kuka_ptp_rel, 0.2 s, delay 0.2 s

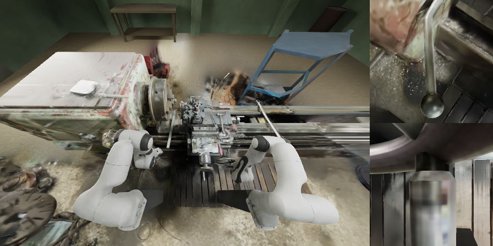R joints -6 84 2 -130 -13 213 51, 256 -408 -287, -2 16 -99, -1 -99 -16, 9. L joints -12 71 2 -129 -6 204 4, 368 406 -232, 7 5 -100, 57 -82 -1, 7. Camera 62 85 962, 53 0 -85, 0 -100 0

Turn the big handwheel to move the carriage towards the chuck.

R: PTP_REL {A1 -0.15, A2 0.16, A3 0.24, A4 0.13, A5 0.32, A6 -0.06, A7 -0.55}
R: GRIP(6.8)
L: GRIP(8.3)
